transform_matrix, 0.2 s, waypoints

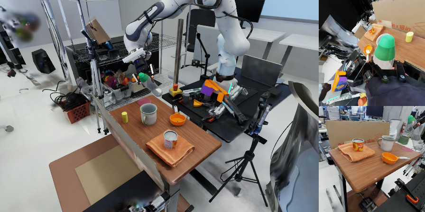R 530 -153 169, 10 77 -63, 71 -50 -50, 59. Camera 1000 608 642, -48 -66 -58, -81 59 0
matrix: 0.699 0.709 0.095 0.530 0.400 -0.498 0.769 -0.153 0.593 -0.499 -0.632 0.169; gripper: 0.059

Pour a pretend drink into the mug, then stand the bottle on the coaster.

matrix: 0.534 0.804 0.262 0.528 0.375 -0.503 0.779 -0.170 0.758 -0.317 -0.570 0.175; gripper: 0.020
